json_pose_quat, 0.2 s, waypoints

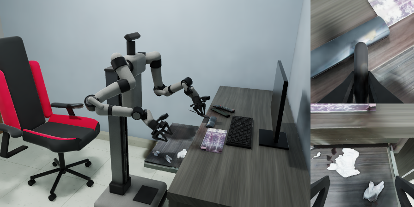R 398 -302 138, 84 -3 -54, -4 -100 0, 89. L 535 49 163, 51 -31 -80, -50 -86 1, 18. Base. Camera 825 -1692 877, -32 88 -34, 94 34 0
{"right": {"position": [0.398, -0.302, 0.138], "rotation": [0.010, 0.877, -0.015, 0.480], "gripper": 0.089}, "left": {"position": [0.535, 0.049, 0.163], "rotation": [0.088, 0.918, -0.245, 0.301], "gripper": 0.018}, "base": [0.000, 0.000, 0.000]}

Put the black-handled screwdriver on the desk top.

{"right": {"position": [0.397, -0.301, 0.139], "rotation": [0.010, 0.877, -0.010, 0.480]}, "left": {"position": [0.558, 0.064, 0.165], "gripper": 0.000}, "base": [-0.001, 0.000, 0.001]}
